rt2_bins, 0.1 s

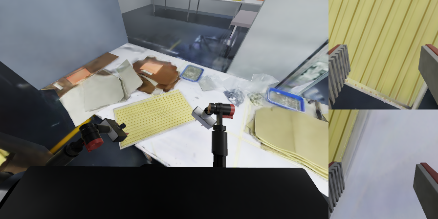R 481 -248 121, 29 -13 -95, -71 -69 -12, 48. L 409 273 122, 37 -16 -91, -70 -70 -16, 49. Base. Camera 109 2 786, 59 0 -81, 1 -100 0

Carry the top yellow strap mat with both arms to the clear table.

0 130 131 126 131 131 125 83 127 125 126 130 132 124 85 128 128 128
